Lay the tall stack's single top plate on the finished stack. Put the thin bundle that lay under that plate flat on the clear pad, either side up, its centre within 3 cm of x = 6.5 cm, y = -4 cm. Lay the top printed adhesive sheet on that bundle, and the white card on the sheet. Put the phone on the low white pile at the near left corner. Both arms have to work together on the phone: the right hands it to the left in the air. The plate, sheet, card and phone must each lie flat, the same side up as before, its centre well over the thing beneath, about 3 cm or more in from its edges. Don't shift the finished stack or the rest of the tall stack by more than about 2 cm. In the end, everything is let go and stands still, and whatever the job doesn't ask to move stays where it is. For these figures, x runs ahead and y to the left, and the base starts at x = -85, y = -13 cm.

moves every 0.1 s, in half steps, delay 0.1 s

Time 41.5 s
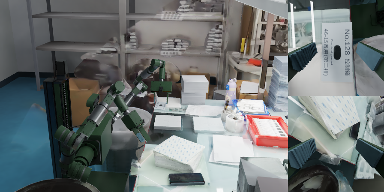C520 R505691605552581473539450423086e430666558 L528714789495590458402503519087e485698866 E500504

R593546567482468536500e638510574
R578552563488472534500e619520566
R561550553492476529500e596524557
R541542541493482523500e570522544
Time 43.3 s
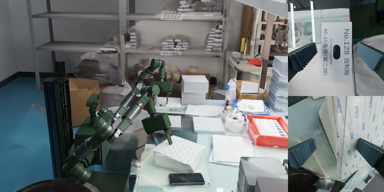C520 R523707622534590474570457444087e459668574 L528714790495590458402503519087e485698866 E500504

R489500509
R491500507e485486506
R489500509e483484506
R489500509
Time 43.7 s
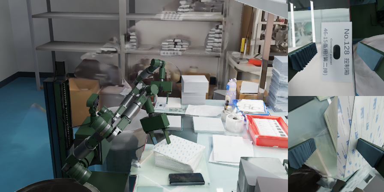C520 R521707624534590474571457444087e457667575 L528714790495590458402503519087e485698866 E500504

R491500507
R491498507
R491498507
R493500507
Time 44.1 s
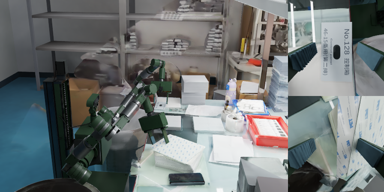C520 R519707625533591474571458444087e456665576 L528714790495590458402503519087e485698866 E500504

R496492502e487488508
R500484500e483486510
R502480500
R502482500
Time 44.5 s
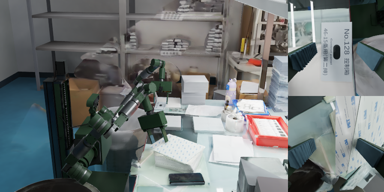C520 R519705626533591474571458444087e454664577 L528714790495590458402503519087e485698866 E500504

R500490500
hold
hold
hold
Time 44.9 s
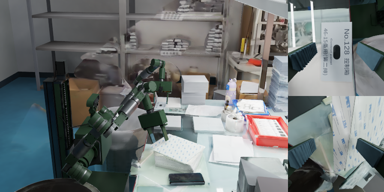C520 R519704626533591474571458444087e453663578 L528714790495590458402503519087e485698866 E500504

R502500498491500489460
R504500498483500476460
R504500498479500472460
R503498496479500472474
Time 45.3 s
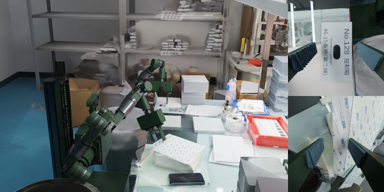C520 R520704625544582465564443449040e450661579 L528714790495590458402503519087e485698866 E500504

R502498498479500472486
R502498498477500473495
R504500498477500473500
R504500498479500472500
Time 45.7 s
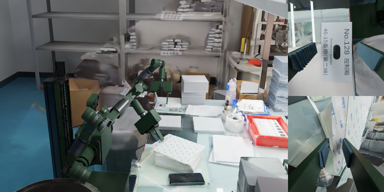C520 R520704625559565452551424459027e446657583 L528714790495590458402503519087e485698866 E500504

R504498498479500472500
R502498500477500473500
R502500500477500473500
R502500498477500473500
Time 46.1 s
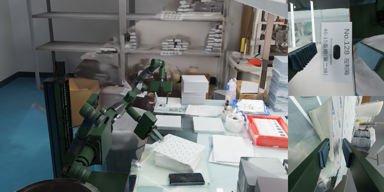C520 R521704624570543443533410473027e443654589 L528714790495590458402503519087e485698866 E500504

R502498500486500486500
hold
hold
hold
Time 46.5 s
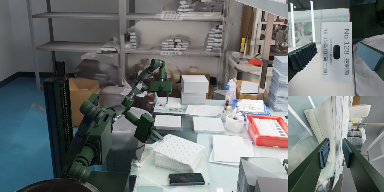C520 R521704625573535441527406478027e443653593 L528714790495590458402503519087e485698866 E500504

hold
R500500500500500500473
R500500500500500500473
R500500500500500500489
R500502500500500500493
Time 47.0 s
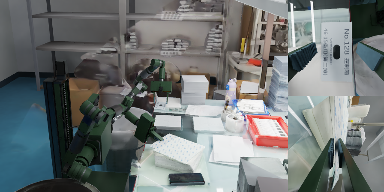C520 R521703625573534441527406479008e442653593 L528714790495590458402503519087e485698866 E500504

R500502500500500500493
R500500500500500500493
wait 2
R500490498490500487493
R500478498481500474493
R498472502476500471494
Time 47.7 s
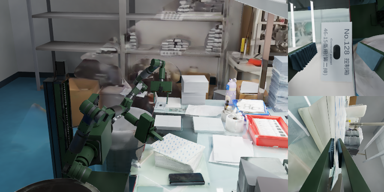C520 R521701624576523439518403485005e442652597 L528714790495590458402503519087e485698866 E500504

R500472502476500471495
R500472500474500471500
R498474500475500473500
R500484502486500484500
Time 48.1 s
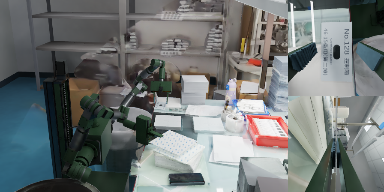C520 R521695624577496437497400502002e440650605 L528714790495590458402503519087e485698866 E500504

R500494502
hold
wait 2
R507500525500496502498e505502507
R522500596503484508498e518506532
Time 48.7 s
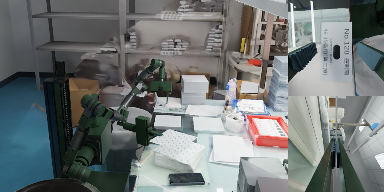C520 R521695626578494437495400504002e442650612 L528714790495590458402503519087e485698866 E500504

R530502682506468515498e534514564
R524506749511458521498e543522589
R505512784511452527498e547532605
R479518785512450531498e543538605
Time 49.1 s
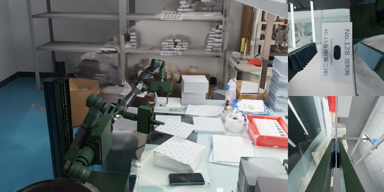C520 R526695673592510462510400499002e448654625 L528714789495590458402503519087e485698866 E500504

R459520755512454531498e536540596
R456518699509462527498e526536577
R468512619506478517498e514524549
R485506544503492506498e506510519
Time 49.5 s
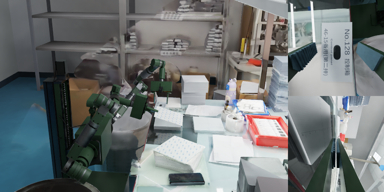C520 R518698716595529489529404497002e454660641 L528714789495590458402503519087e485698866 E500504

R497502508
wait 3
R500502500
R500506500
R500506500
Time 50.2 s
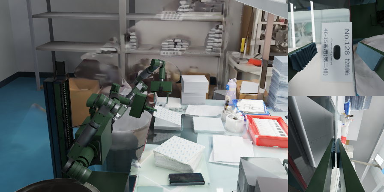C520 R518699717595529490529404497002e455661643 L528714789495590458402503519087e485698866 E500504

R500506500
R500506500
R500506500
R500506500
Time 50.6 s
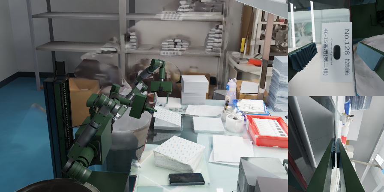C520 R518700716595529490529404497002e455662643 L528714789495590458402503519087e485698866 E500504

R500506500
R500506500
R500506500
R500506500
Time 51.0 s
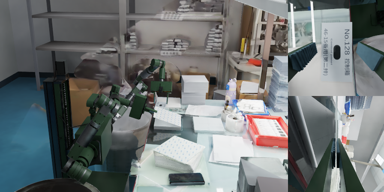C520 R518701716595529490529404497002e455662643 L528714789495590458402503519087e485698866 E500504

R500506500
R500504500
hold
hold
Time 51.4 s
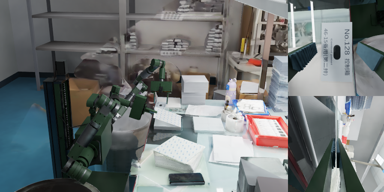C520 R518702716595529490529404497002e456662643 L528714789495590458402503519087e485698866 E500504

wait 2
R504502500501500508540
R506502497502500516540
R504502498502500520540
R504500498502500520540
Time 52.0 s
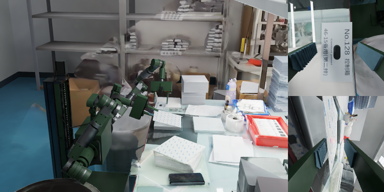C520 R518702716592538490537407497051e458663642 L528714789495590458402503519087e485698866 E500504

R504502500502500520535
R504502500502500518517
R506502497502500518500
R506502497502500520500
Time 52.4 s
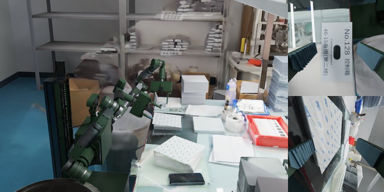C520 R519703716586550491550413495086e460664640 L528714789495590458402503519087e485698866 E500504

R494500501503500512500
R484500504
R488502503
R488502501
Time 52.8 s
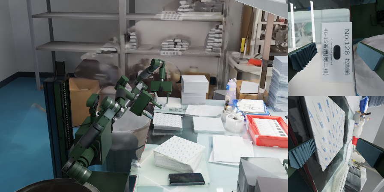C520 R518702716583555491554416494086e461664639 L528714789495590458402503519087e485698866 E500504

R484500502
R486500504
R488494501
R488486501
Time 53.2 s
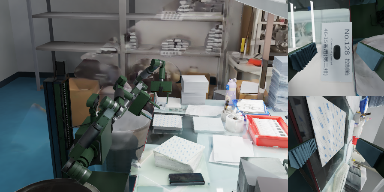C520 R515702716583555491554416494086e460664640 L528714789495590458402503519087e485698866 E500504

R492480501
R496480499
R498480498
R498478498e482490500
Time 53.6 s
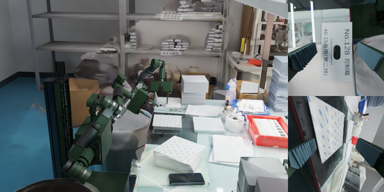C520 R514698716583555491554416494086e458663640 L528714789495590458402503519087e485698866 E500504

R498488500e484492502
hold
hold
hold
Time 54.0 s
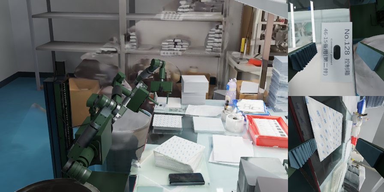C520 R513696716583555491554416494086e456661638 L528714789495590458402503519087e485698866 E500504

R508494487500504500500e497496492
R530480448506512501500e496486464
R556462396512520503500e491476425
R577446341520530502500e482468387
R585440292529540503500e471468359
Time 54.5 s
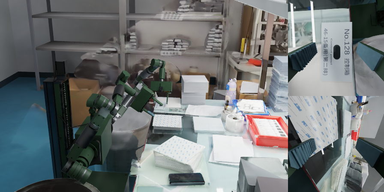C520 R524690697581557485554418480086e454657624 L528714790495590458402503519087e485698866 E500504

R580442250535546506500e458474336
R567454220543548509500e444486319
R546472200554550510500e431504309
R523498193560550509500e419522310
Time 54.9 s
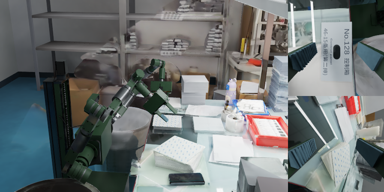C520 R539681640570568478544434439086e443655590 L528714790495590458402503519087e485698866 E500504

R502524202561550509500e412542319
R483548224563546508500e410558336
R471566258561540507500e412568356
R463574297557536505500e419572381
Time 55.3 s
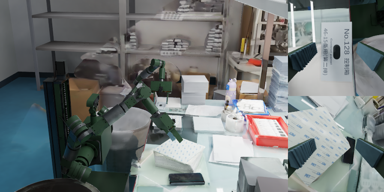C520 R536690582560579489520472406086e426665557 L528714790495590458402503519087e485698866 E500504

R465572343549530504500e432568407
R470560389536520502500e450556436
R482538438522512501500e469534463
R493514479508504501500e490514487
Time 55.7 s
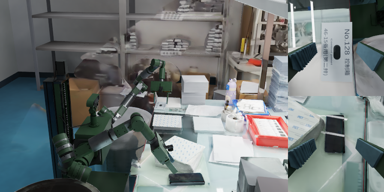C520 R530702556557582502504500400086e415675542 L528714789495590458402503519087e485698866 E500504

hold
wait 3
L500502500
L498504500
L496506501
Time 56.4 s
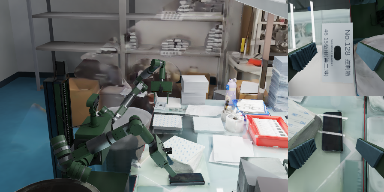C520 R530702556557582502504500400086e413676540 L528715789495591458402503520087e485698866 E500504

L496506501
L498504500
L498504502
L498504502
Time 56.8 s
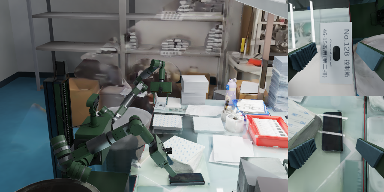C520 R530702556557582502504500400086e413676540 L528715789495591458402504520087e485699866 E500504

L500504500
L502506500
L502506500
L500506500
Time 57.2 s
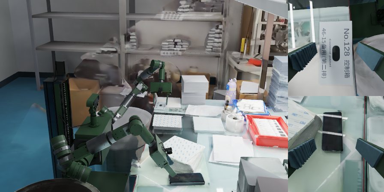C520 R530702556557582502504500400086e413676540 L528716789495591458402503520087e485699867 E500504

L500506500
L500504502
L500502500
L502502500
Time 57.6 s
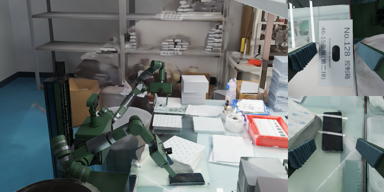C520 R530702556557582502504500400086e413676540 L528717789495591458402503520087e485700867 E500504

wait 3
L500502500
L500504500
L500506500
L500506500
L500506500
L500504500
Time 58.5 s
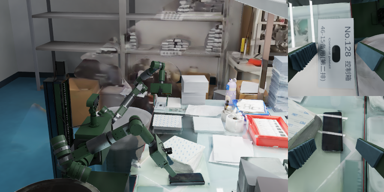C520 R530702556557582502504500400086e413676540 L528718789495591458402504520087e485700868 E500504

L500504500
L500506500
L502506500
hold
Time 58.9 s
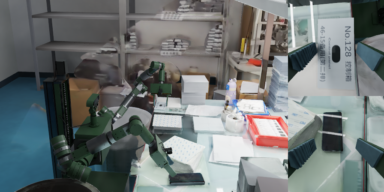C520 R530702556557582502504500400086e414676540 L528719789495590457402504520087e485701868 E500504

hold
hold
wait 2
L500500500500502500486
L500500500500502500486
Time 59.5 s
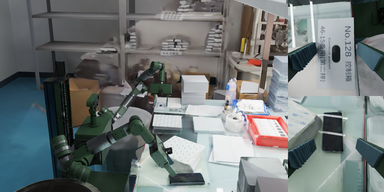C520 R530702556557582502504500400086e414676540 L528719789495590457402504521081e485701868 E500504

L498500500500500502492
L500502502500500500495
L502502502500500500495
L502500500500500500495
L500500500500500500505
hold
L502492500
L500482500
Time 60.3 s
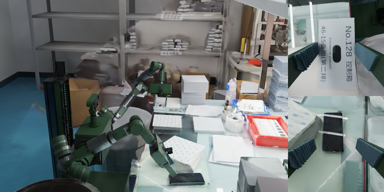C520 R530702557557582503504500400086e414676540 L527719789494590457402504520077e484700868 E500504

L500476500
L500474498
L498476498
L498476498
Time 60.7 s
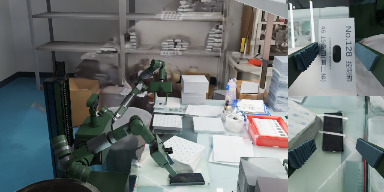C520 R530702557557582503504500400086e414676540 L527714790494590458402503520077e485698866 E500504

L500486498
L500496498
hold
hold
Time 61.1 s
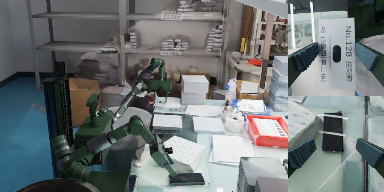C520 R530702557557582503504500400086e414676541 L527713790494590458402503520077e486696864 E500504

L506494483e507490489
L517486440500498500500e521470461
L530478383502494500500e539450423
L536474334502494500500e551434387
L534480300502494500500e552432361
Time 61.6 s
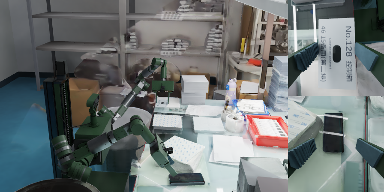C520 R531702557557582503504500400086e414676541 L533708768496590458401503516077e491688850 E500504

L526492283502494500500e548438345
L512506283500494500500e537450342
L498514303500496500500e525464356
L493518344500496500500e514478381
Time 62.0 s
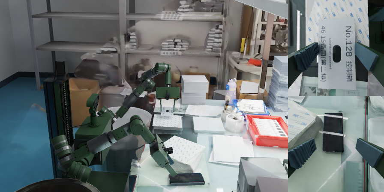C520 R530702557557582503504500400086e414676541 L536707724498590457401503511077e499678822 E500504

L492516404e507490427
L496506464e503496471
L499502492
hold
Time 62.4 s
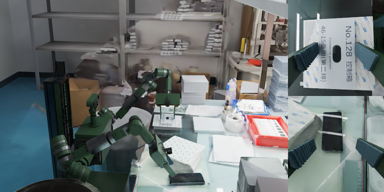C520 R529702556557582502504500400086e413676540 L535710711498590457401503511077e501675809 E500504

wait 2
L500502500
L502506500
L502506500
L500506502
L502506502
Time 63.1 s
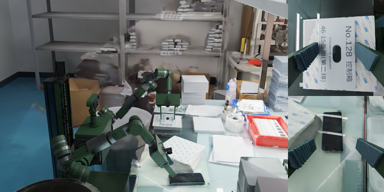C520 R530702556557582502504500400086e413676540 L535710711498590457401503511077e501676809 E500504

L502506500
L500504500
L500504500
L502506500
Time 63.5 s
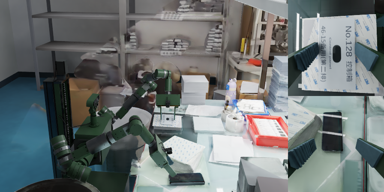C520 R530702556557582502504500400086e413676540 L535711711498590457401503511077e502676810 E500504

L502506500
L500506500
L500506500
L502506500
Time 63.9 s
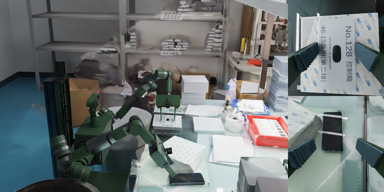C520 R530702556557582502504500400086e413676540 L535712711498590457401503511077e502676810 E500504

L502504500
L500506500
L500506502
hold
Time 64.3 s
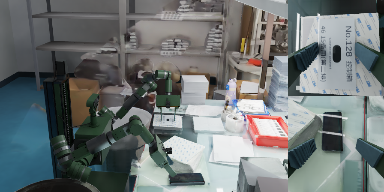C520 R530702556557582502504500400086e413676540 L536712711498590456401503510077e502677811 E500504

hold
hold
hold
L502502500500502498514
L502502500500502498510
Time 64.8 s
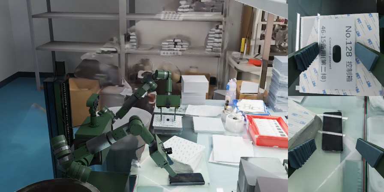C520 R530702556557582502504500400086e413676540 L536712711499590456401503510082e502677811 E500504

L500502502502502500505
hold
hold
hold
